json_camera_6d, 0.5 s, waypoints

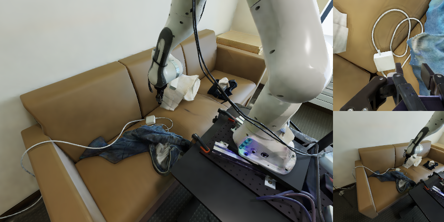R -40 -66 953, -2 70 71, -19 70 -69, 34. Camera 876, 0 -72 -69
{"arm": {"position": [-0.040, -0.066, 0.953], "rotation": [0.982, 0.150, -0.116, -0.188, 0.699, -0.690], "gripper": 0.034}}

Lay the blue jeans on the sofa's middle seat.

{"arm": {"position": [-0.066, 0.032, 0.858], "rotation": [0.988, 0.108, -0.112, -0.155, 0.687, -0.710], "gripper": 0.034}}
